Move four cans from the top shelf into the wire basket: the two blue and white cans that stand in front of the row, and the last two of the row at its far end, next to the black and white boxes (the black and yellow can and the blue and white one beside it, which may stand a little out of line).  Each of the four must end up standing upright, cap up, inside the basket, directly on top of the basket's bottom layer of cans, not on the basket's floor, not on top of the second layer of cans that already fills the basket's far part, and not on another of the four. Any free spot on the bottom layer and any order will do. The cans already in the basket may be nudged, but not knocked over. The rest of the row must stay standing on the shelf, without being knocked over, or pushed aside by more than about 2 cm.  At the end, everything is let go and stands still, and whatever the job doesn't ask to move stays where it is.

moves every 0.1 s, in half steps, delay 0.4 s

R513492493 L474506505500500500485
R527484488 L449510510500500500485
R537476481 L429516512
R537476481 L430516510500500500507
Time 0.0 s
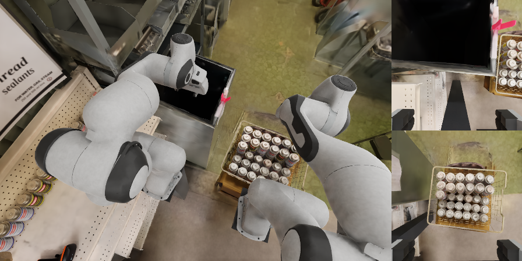C566 R605682330500600499593499463078e565596222 L489684374500600497594499465078e449595268

R533480483 L435516509
R533480483 L433514508503498500500
R535480481 L430518507503494500500
R536478483 L433518505500492500500
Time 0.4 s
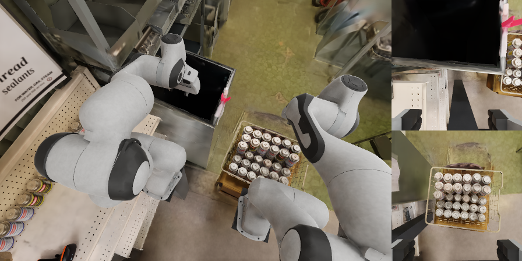C566 R612679328500600500593500463078e564597221 L477687376500600497594499465063e450595268

R537476481 L432518503501482501500
R540474482 L433518505503474503500
R533480483 L448518502503478503500
R535480481 L448518500501476501500
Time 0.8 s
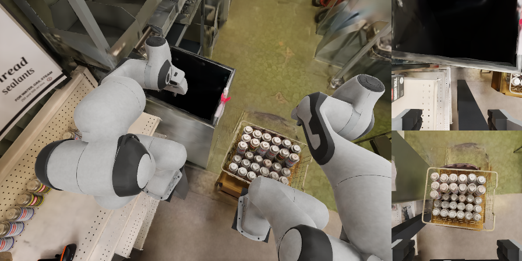C566 R619675324500600500593500463078e563597220 L463690377500600498595499469062e451596267

R539478480 L441518501503470500500
R535478484 L448516500503478500500
R535480484 L451518497503478503500
R537480484 L445518497503470503500
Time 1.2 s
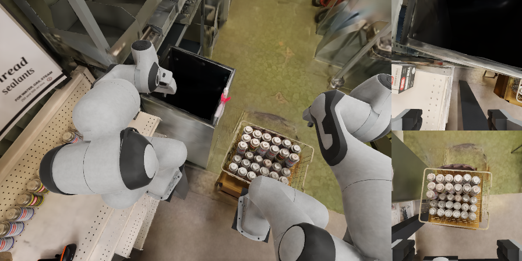C566 R626670321500600500593499463078e563597220 L451694377499600499599501487062e454595268

R535482484 L448518497501476501500
R535480484 L451518494501478501500
R536478483 L448520494503472503500
R535480484 L448518494503478503500
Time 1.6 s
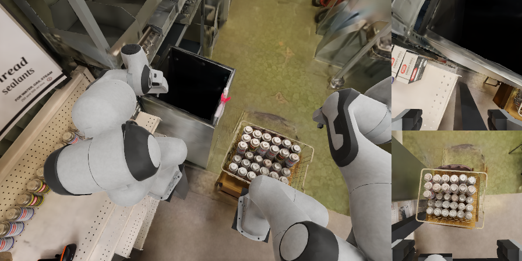C566 R633666317501600500593499463078e563597220 L439697377498600501600502508062e456594270

R536480483 L449520493501478501500
R537480484 L446520492501470501500
R536482486 L448518491501478501500
R533480486 L449520490503478503500
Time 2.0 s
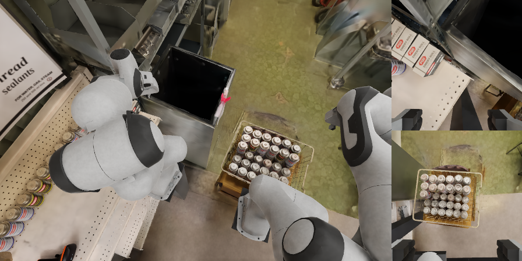C566 R641661313500600500593500463078e564597221 L428701375498600502597502525062e458593274

R533480486 L449520490503470503500
R533482486 L451520488501478501500
R522490491 L451520488501478501500
R511496498 L447520487503470503500
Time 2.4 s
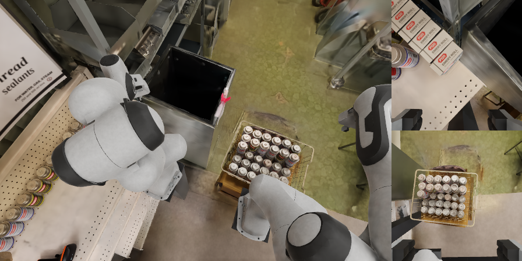C566 R647657311501600500593500463078e565596223 L419704373497600503590502543062e458591279

R510496496 L450520484501478501500
R507496496 L454522486501478501500
L450520487501472501500
L451520486501478501500
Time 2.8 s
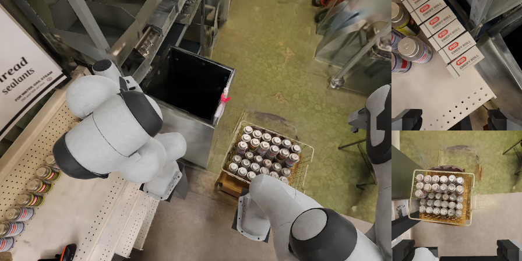C566 R651654309500600500593500463078e566595224 L408708370495600503579502561062e457590284

L452524484501478501500
L450522484504470502500
L453520481501476501500
L454522483501478501500
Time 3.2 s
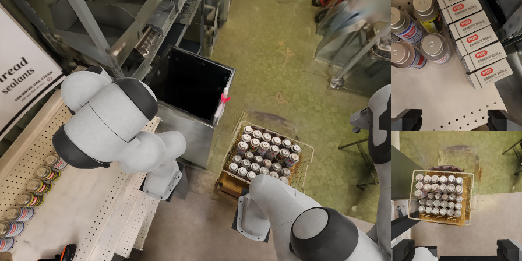C566 R652654308500600500593500463078e566595224 L398713366494600503568502573062e454589291

L454520486501474501500
L450522481503478503500
L462518486501486501500
L471514492503490500500
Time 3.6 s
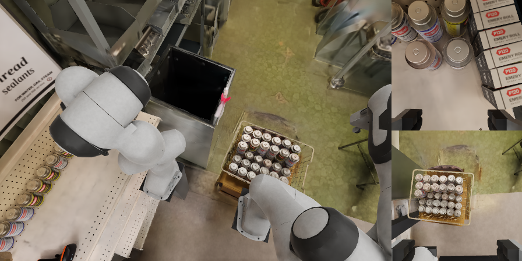C566 R652654308500600500593499463078e566595224 L389717363492600504553501585062e451589298

L468514489500490500500
L473512492500492500500
L482508495
L483506494501496501500
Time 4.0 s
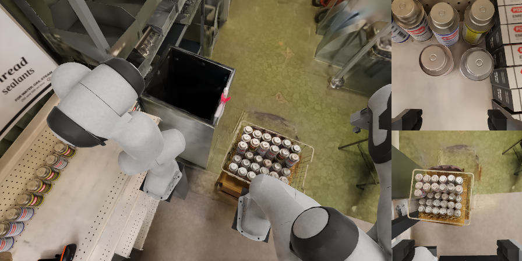C566 R652654308500600500593499463078e566595224 L380720360491599504541500591062e447590303

L486508494
L487508495
L486506497
L485506495
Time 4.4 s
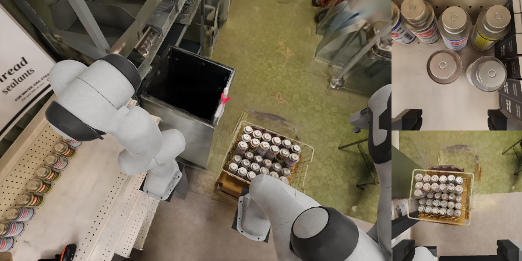C566 R652654308500600500593499463078e566595224 L376722358490599504537500593062e445591306

L489504497500498500500
L494504500
hold
hold
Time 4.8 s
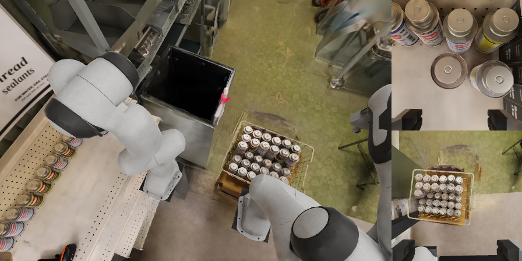C566 R652654308500600500593499463078e566595224 L374723357490599504537500593062e444591308

hold
hold
L479516504
L460530507
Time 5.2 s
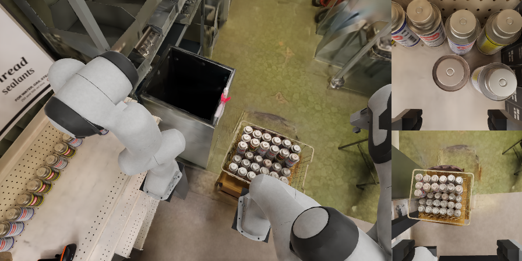C566 R652654308500600500593499463078e566595224 L373724357490599504536500593062e442592311

L452542510
L459542511
L470536506
L479534504
L491526505
L493520504
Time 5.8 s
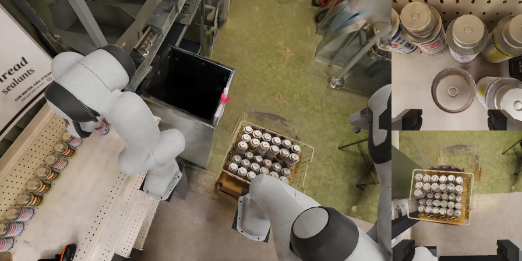C566 R652654308500600500593499463078e566595224 L365731358490599503536501593062e437596321

L496510501
L497506500
L500502500500500500466
L500500500500500500466
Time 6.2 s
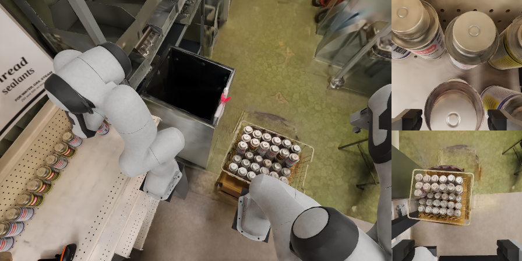C566 R652654308500600500593499463078e566595224 L362737359490599503536500593062e433599327

L499500499500500500482
L499500499500500500488
L499500499500500500488
L499500499500500500488
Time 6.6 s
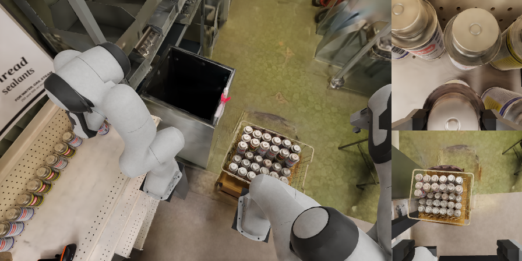C566 R652654308500600500593499463078e566595224 L362738359490599503536500593042e432600328

L501482499
L504464499
L520428495
L534408490
L547396480
L552394476
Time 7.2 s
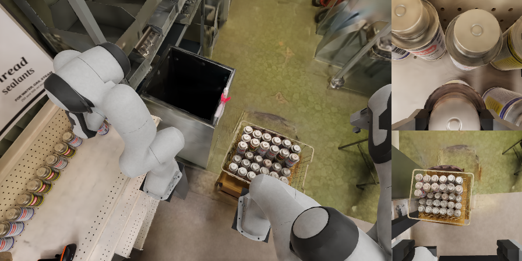C566 R652654308500600500593499463078e566595224 L362735359490599503536501593042e434598323

L540420482
L527446488
L511484498
L506494503
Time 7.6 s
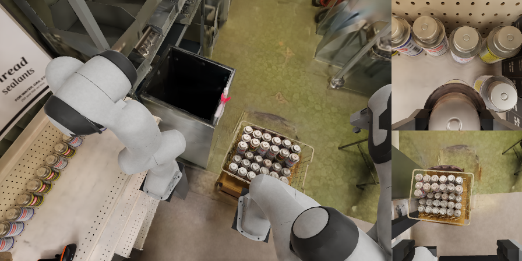C566 R652654308500600500593499463078e566595224 L370716356490599504536500593042e444591305

hold
hold
hold
L528498512
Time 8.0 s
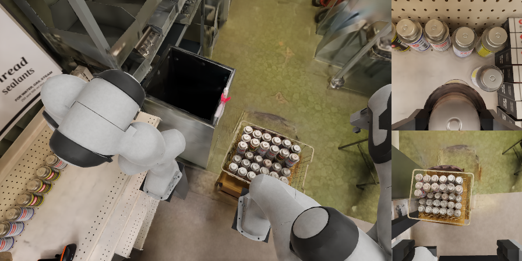C566 R652654308500600500593499463078e566595224 L373709355490599503536500593042e451590292

L554498526
L554498523
L547498521
L550498522
L570498531
L570498531
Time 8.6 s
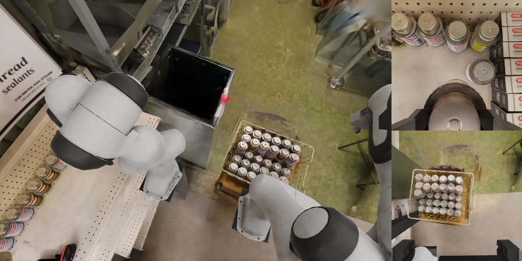C566 R652654308500600500593499463078e566595224 L382709359490599504536500593042e453590290

L563498529500502500490
L564500531
L567500531
L565498529499502499490
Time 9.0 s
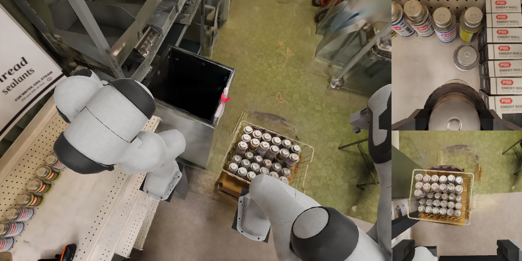C566 R652654308500600500593499463078e566595224 L393709364490599504536500593042e456590287

L565496529
L567498531
L567500531500502497490
L565500529
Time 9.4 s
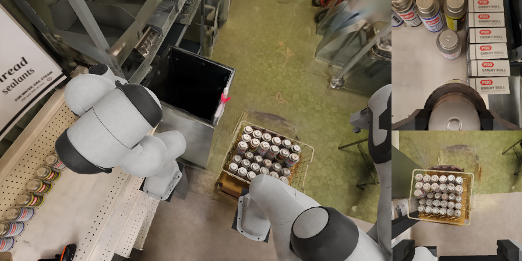C566 R652654308500600500593499463078e566595224 L407709370490599503538501592042e458590286

L564498528499502499490
L566498526
L568498526500502500490
L567498525499504499490
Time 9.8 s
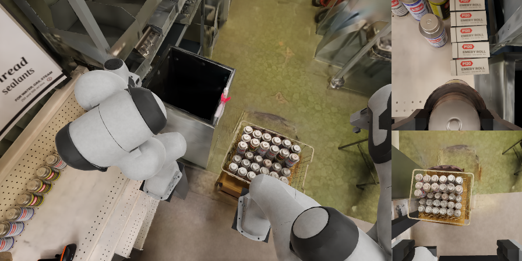C566 R652654308500600500593499463078e566595224 L420709376491600503539501592042e459590286

L567500522
L567500522499502499490
L570502519
L572502515499502499490
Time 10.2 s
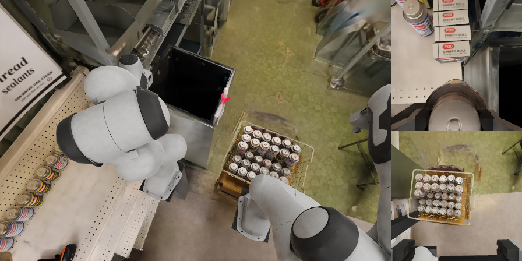C566 R652654308500600500593499463078e566595224 L434709381491600503542501591042e460590287

L570502514
L569500512499502499490
L572500510
L572502507499502499490
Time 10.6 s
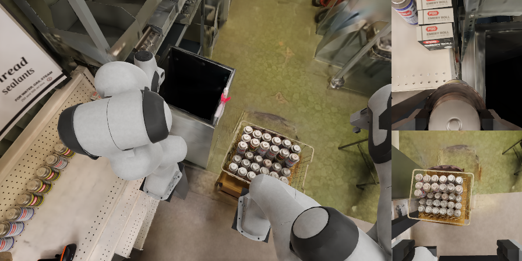C566 R652654308500600500593499463078e566595224 L448709385491600502544502590042e460589289

L572502504499504499490
L571502502
L572502501499502499490
L572502498
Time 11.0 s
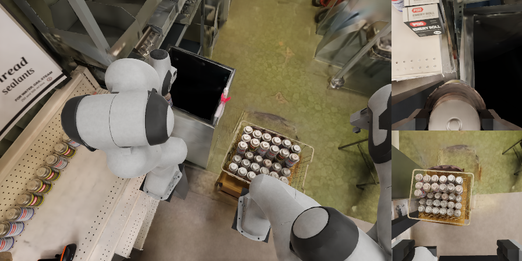C566 R652654308500600500593499463078e566595224 L463709387492600502545502589042e462589291

L572504495499502499490
L571502491
L571502488499502499490
L571502488497504500490
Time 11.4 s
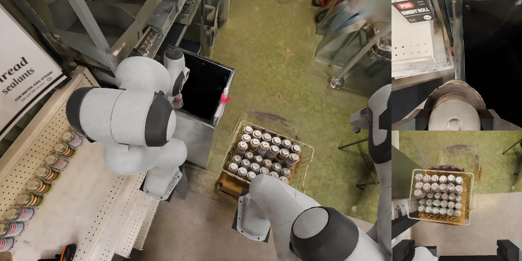C566 R652654308500600500593499463078e566595224 L478710387493600502547502588042e463589293

L570504487
L570504484
L570504481499502499490
L569504480
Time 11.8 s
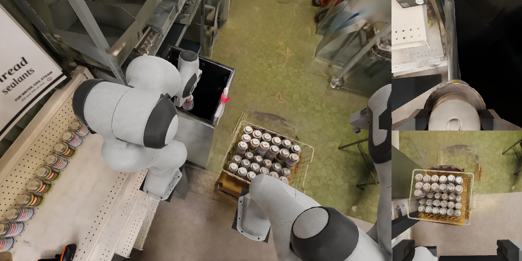C566 R652654308500600500593499463078e566595224 L492711384493600502550502587042e465589295

L569504480499502499490
L567504478
L567504475499502499490
L567504475499504499490
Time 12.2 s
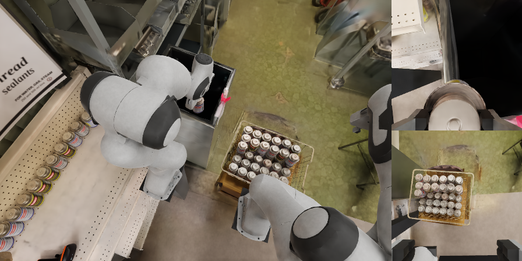C566 R652654308500600500593499463078e566595224 L507711381493600501551503586042e467589297

L567504475
L567504475497502500490
L567508475
L566510474499502501490
